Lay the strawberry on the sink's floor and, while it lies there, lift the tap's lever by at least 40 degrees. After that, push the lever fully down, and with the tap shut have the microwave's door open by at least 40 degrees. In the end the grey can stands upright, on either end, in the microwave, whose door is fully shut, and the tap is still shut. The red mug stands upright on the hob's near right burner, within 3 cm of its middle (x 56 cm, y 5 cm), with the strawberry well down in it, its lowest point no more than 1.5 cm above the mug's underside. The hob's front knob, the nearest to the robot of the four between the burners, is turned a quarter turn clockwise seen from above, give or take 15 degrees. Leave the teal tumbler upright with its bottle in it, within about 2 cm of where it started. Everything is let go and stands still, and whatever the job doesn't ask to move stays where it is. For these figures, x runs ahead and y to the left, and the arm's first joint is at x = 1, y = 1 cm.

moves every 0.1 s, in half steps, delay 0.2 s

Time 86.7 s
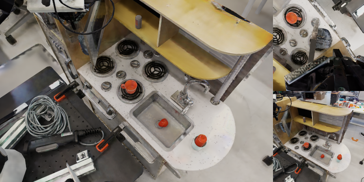C560 R452629382500600505400500495000e392514287

R581494541515530500500
R589488543516534499500
R574486547515526500500
R583488551516526499500
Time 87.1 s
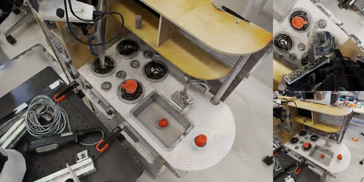C560 R460632380501600507401501511000e397514289

R593490556518528499500
R592492559520528496500
R600492567522526496500
R605494574524524495500
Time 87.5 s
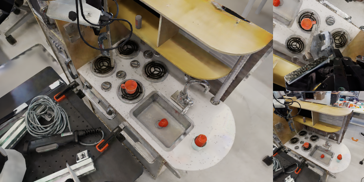C560 R470631379504599510404501528000e401514290

R613494580527524494500
R593494575524518495500
R594496579523516493500
R595496585523518493500
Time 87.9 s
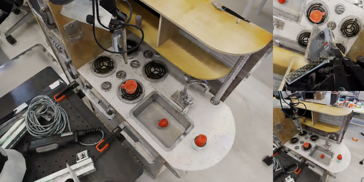C560 R483631382509598516409502542000e408515292

R593494585524518491500
R592496588524516491500
R586496588523514491500
R571496581521510494500
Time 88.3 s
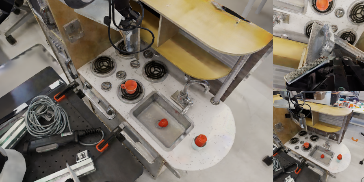C560 R493631387515597521415502552000e415516294

R560496578519508494500
R553496574517506495500
R540496567515504496500
R535496565513500496500
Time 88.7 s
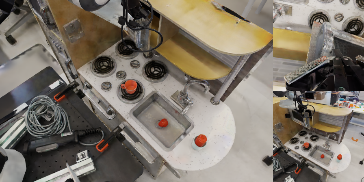C560 R501631391520595525419501558000e421519295

R533494563512498497500
R535494563509496495500
R537494564510496497500
R532494561510496497500
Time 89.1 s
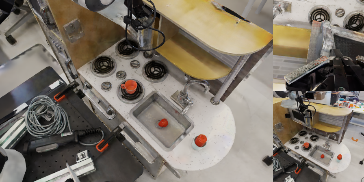C560 R504631394521594526420501560000e424520296

R529496558510498497500
R529496556508496498500
R526494555508496498500
R526494555508496498500
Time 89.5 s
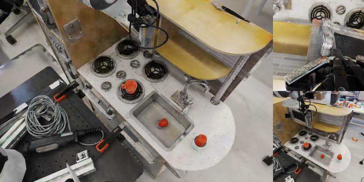C560 R506631395521594527420501560000e426520297

R526494555508496498500
R526494553508496498500
R523494552508496498500
R521494550508496498500
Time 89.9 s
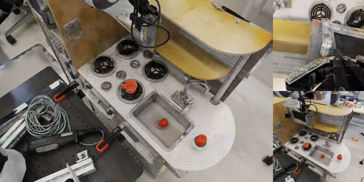C560 R507631396521594527420501560000e427521298

R518494549506496498500
R518494547506496498500
R518496547506498498500
R519496543506498498500
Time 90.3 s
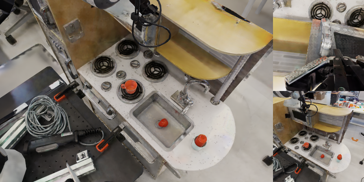C560 R508631397522594528420501560000e427521298

R516496533
R514494519
R515488516506500498500
R515486516505500496500
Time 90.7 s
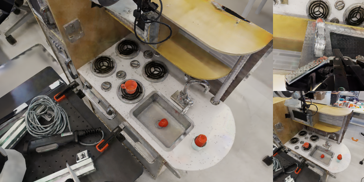C560 R508632401521594528419500559000e429523300

R515486516505500496500
R499486498505500496500
R484486480505500496500
R463488459504502499500
R440488436502504499500
R422486416499506502500
R430480422
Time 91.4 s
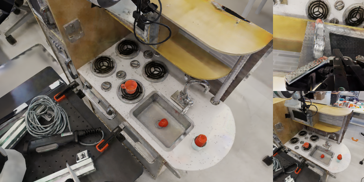C560 R507633400520594528420500559000e428522300

R429478433489514505500
R428482446479522512500
R430492460470532519540
R438498474467534522540
